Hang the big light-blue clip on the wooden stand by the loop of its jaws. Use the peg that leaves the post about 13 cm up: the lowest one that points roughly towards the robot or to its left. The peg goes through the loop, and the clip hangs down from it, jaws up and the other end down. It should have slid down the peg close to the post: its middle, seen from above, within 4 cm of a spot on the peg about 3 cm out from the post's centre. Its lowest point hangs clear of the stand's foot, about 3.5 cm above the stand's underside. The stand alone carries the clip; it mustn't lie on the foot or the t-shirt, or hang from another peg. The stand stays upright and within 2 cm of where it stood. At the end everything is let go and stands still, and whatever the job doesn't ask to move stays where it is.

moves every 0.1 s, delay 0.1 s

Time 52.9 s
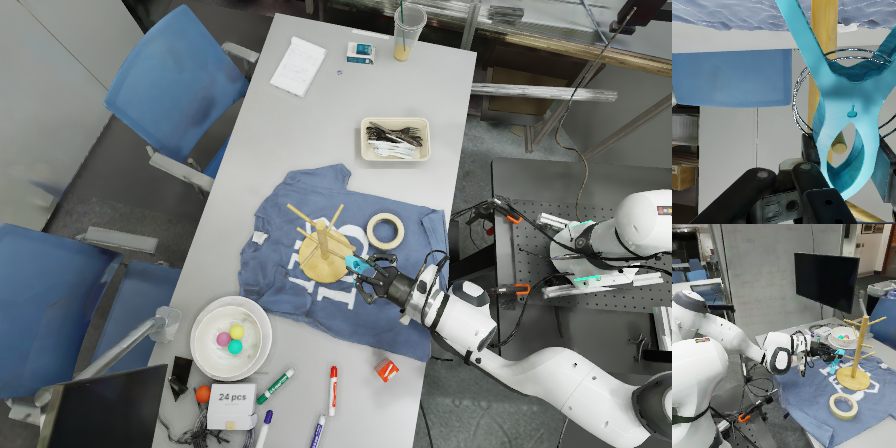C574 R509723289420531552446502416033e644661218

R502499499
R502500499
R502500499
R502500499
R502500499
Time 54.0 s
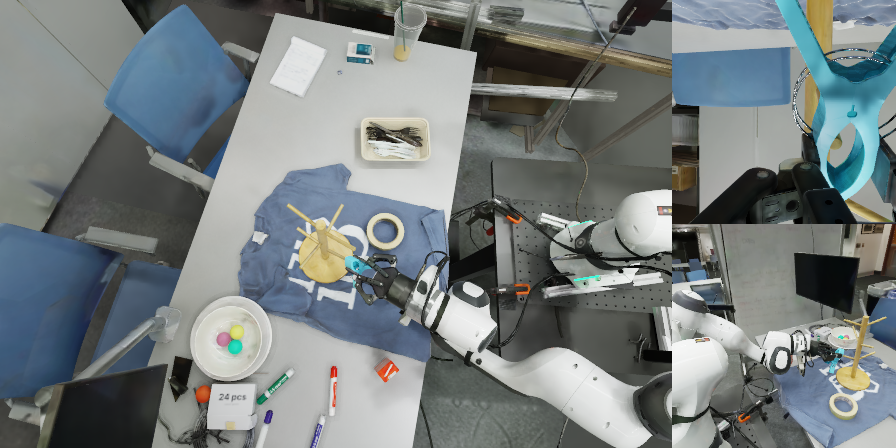C574 R509722289420531552446501416033e645661218

R502501502
R502501501
hold
hold
hold
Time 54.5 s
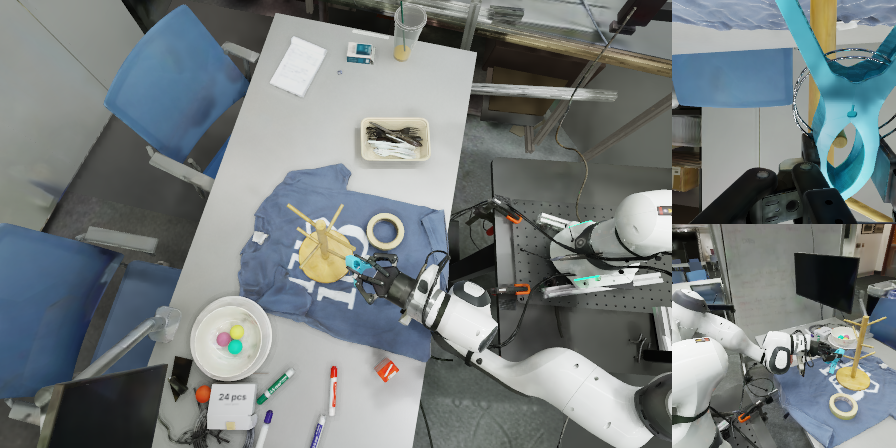C574 R509722289421532552446501416033e644660218

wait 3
R496503503
R492506506500500499490
R487509510
R481512513
R477515513
R474517512
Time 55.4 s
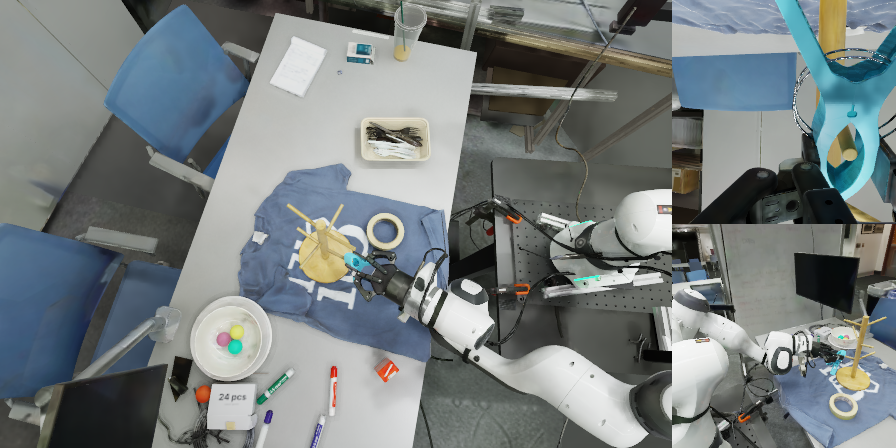C574 R507724292422533553445503417033e641660219

R476517510
R478517508
R483513505500498503490
R487510502501498503490
R490507500501498503490
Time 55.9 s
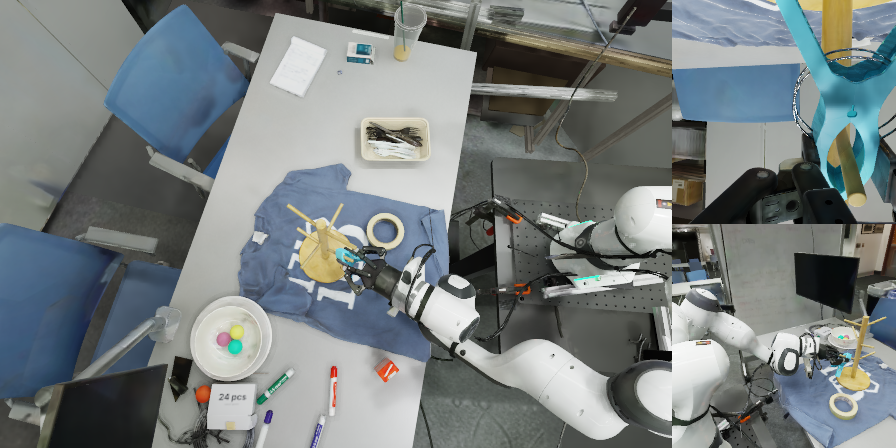C574 R502728295423535553444502417033e635661221

R491506500501498503490
R492505500501498503490
R493505501501498503490
R493504502501499503490
R495503503
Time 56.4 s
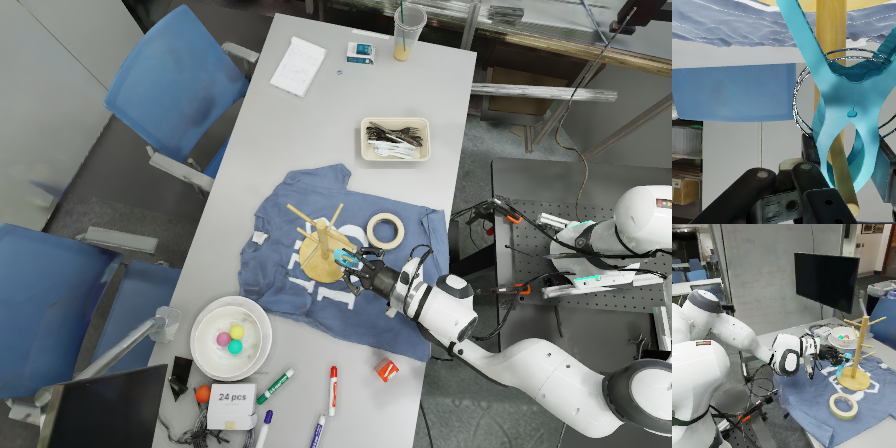C574 R501729295422534552445502417033e634663222

R496501502
R498499500
R499497499
R500496499
R501496499
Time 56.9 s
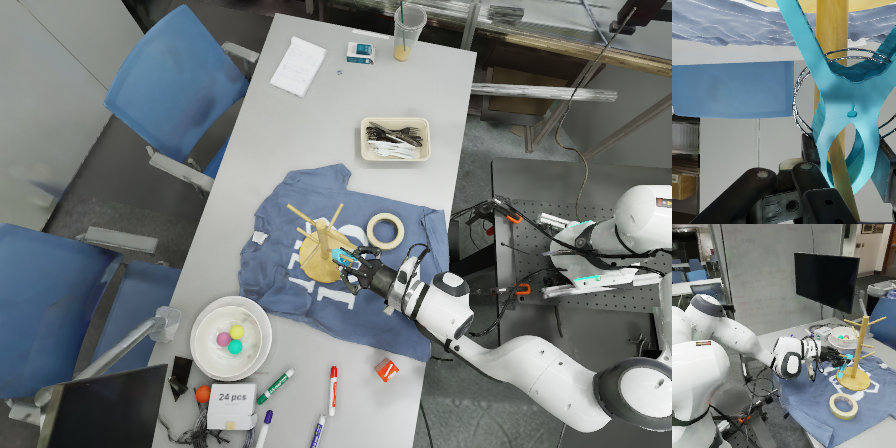C574 R500731295421532552445501416033e633666222

R501497499
R502498499
R502499499
R502500499
R502500499
R502500500
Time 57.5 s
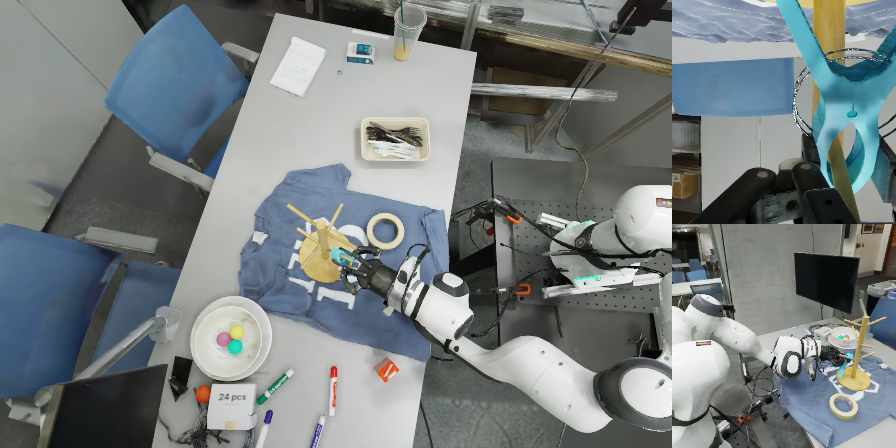C574 R500730295421532552445500416033e633666222

R502500500
R502500501
R502500501
R502500501
R502500501
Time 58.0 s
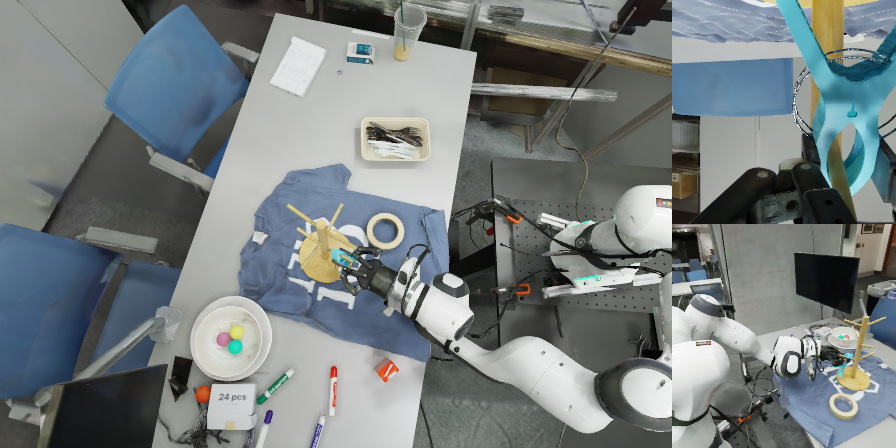C574 R500730295421532552445501416033e633666222

R502500501
R502500500500500499529
R502500500500500499529
R502500499500500499529
R502500499500500500522
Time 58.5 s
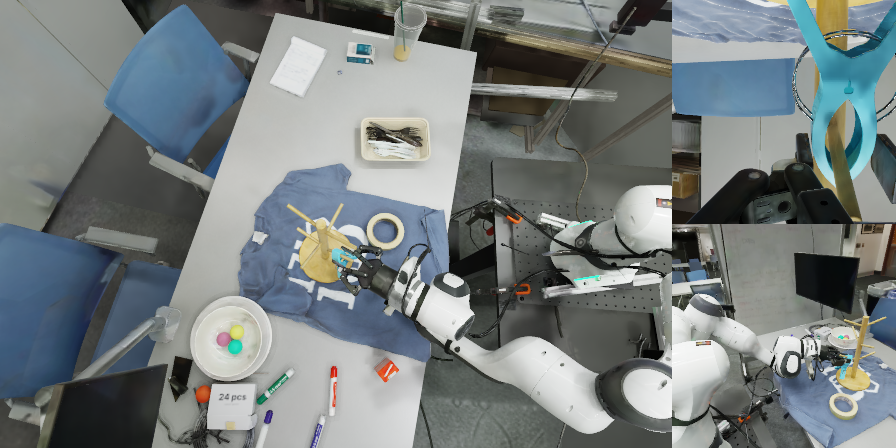C574 R500729295421532552445502416049e634665222

R504499497500500500513
R507497495500500500505e507494497
R518491489e519490492
R527485482
R537481475
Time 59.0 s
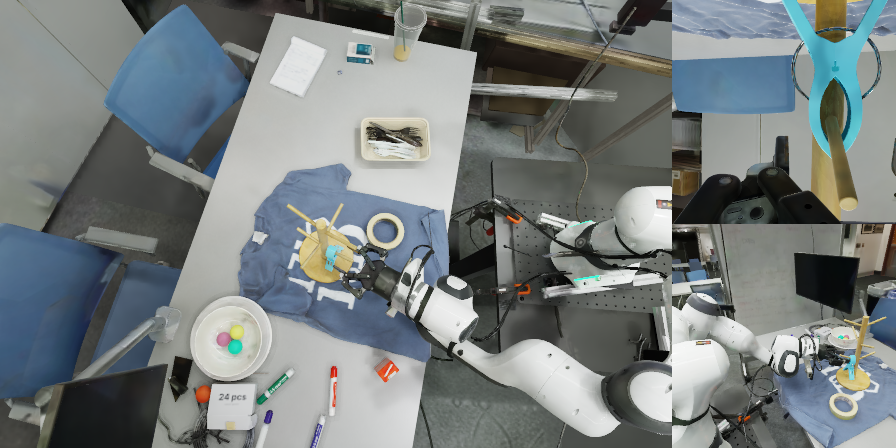C574 R503727293421532553445502417062e639664220

R544477471
R542476474
R538476478e563499491
R527480487e546501495
R518483496
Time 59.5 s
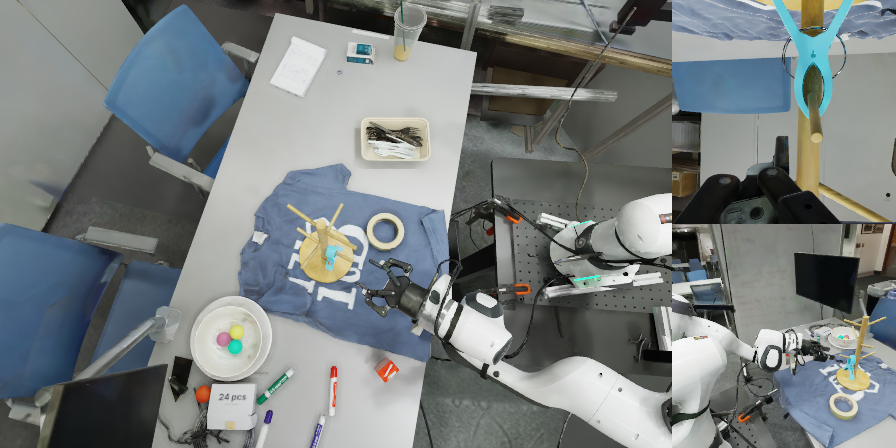C574 R518721281421535551446503416062e658662216

R508487504500501503500
R500491505499501503500
R495493504499501503500e496504500
R494494501499500503500e496505500
R493494500499500503500
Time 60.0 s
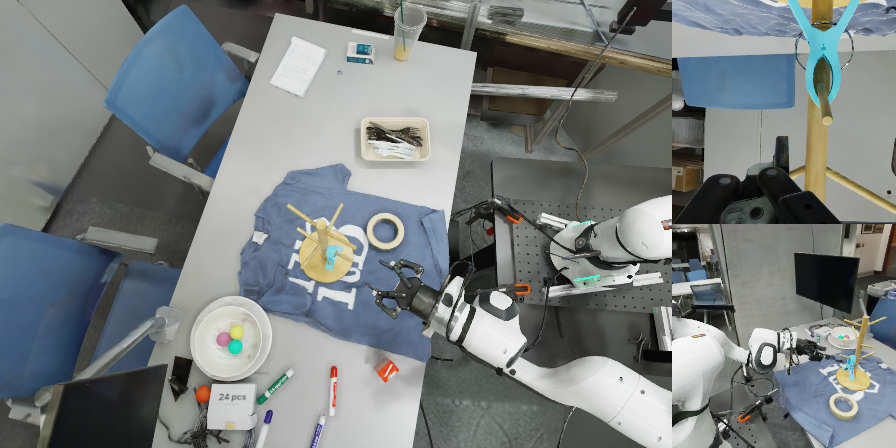C574 R522719283422534553445503417062e665661215

R493497497
R493499497
R493499499
R494498501
R495498502
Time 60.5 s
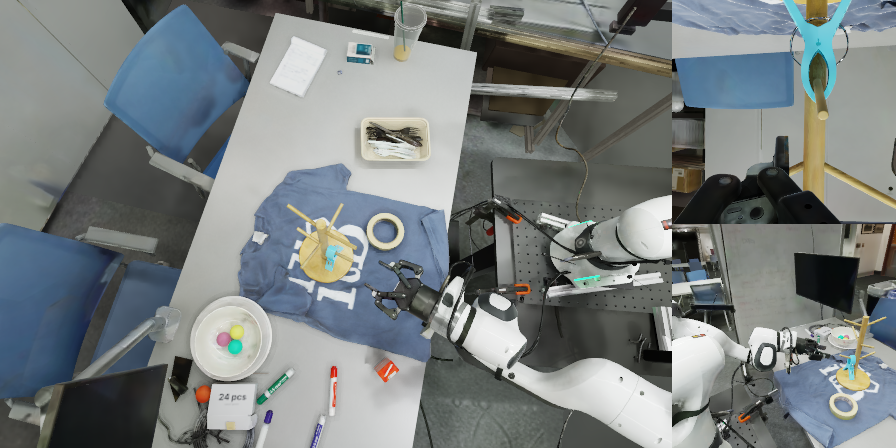C574 R521718282421534552445501416062e664662215

R497498502
R498498501
hold
hold
hold
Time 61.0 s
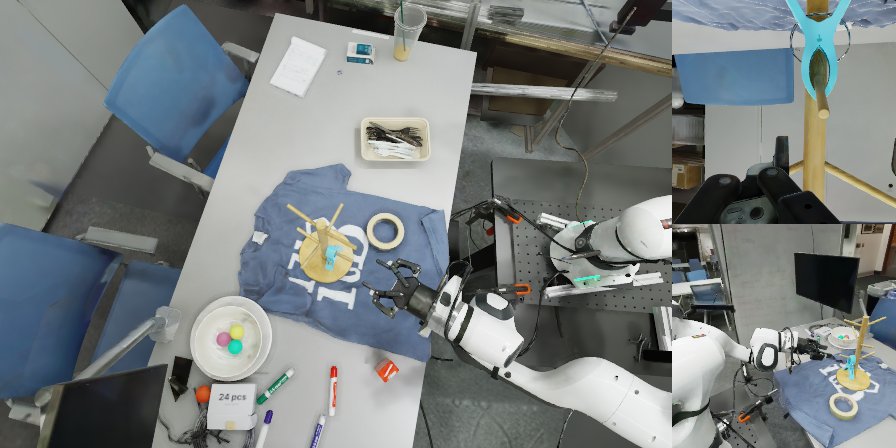C574 R519718283421532552445502416062e663663215

R501499499
R502499499
R502500499
R502500499
R502500499
R502500499
R502500499
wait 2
R502500501
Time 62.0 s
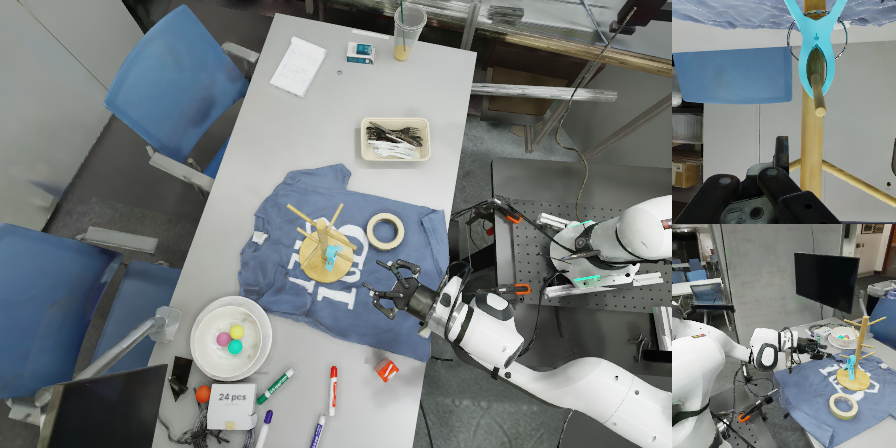C574 R519718282421532552446502416062e664663215

R502500502
R502500502
R501500501
hold
hold
hold
